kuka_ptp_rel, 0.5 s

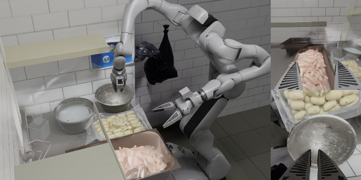R joints 72 -5 -149 -99 95 -56 23, 423 -222 173, -7 -36 -93, 98 -22 1, 22. L joints 127 -4 -8 -164 -6 18 -6, 345 258 287, 94 0 -35, 1 -100 1, 119. Camera 897 1425 1345, -28 -78 -56, -94 34 0

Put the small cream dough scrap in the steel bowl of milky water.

R: PTP_REL {A1 -10.15, A2 -4.23, A3 -2.73, A4 1.92, A5 -1.38, A6 8.57, A7 -9.41}
R: GRIP(22.0)
